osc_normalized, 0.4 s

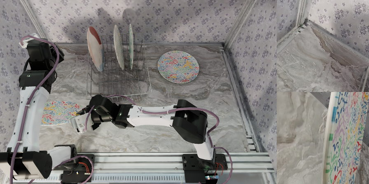R 154 257 167, 11 88 -45, 73 24 64, 3. L 363 367 345, 84 34 -43, 48 -83 28, 52. Camera -171 3 931, 51 0 -86, 0 -100 0

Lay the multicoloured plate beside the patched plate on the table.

[0.129, -0.008, -0.231, -0.080, -0.448, 0.093, 1.00, 0.000, 0.000, 0.000, 0.000, 0.000, 0.000, -0.13]
